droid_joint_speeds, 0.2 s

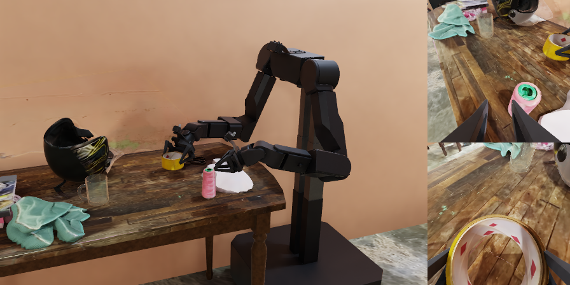R joints -24 2 19 -80 -12 17 43, 552 -13 83, 70 49 -52, 58 -82 2, 90. L joints 6 -29 7 100 39 -30 -46, 457 276 150, 78 -45 -43, -51 -86 -1, 29. Camera 983 1690 794, -32 -88 -34, -94 34 0

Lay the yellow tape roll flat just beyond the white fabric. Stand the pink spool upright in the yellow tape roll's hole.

[-0.01, 0.00, 0.00, 0.00, 0.00, 0.00, 0.01, 0.51, -0.37, 0.14, 0.02, 0.20, -0.21, 0.02, 0.14, 0.30]
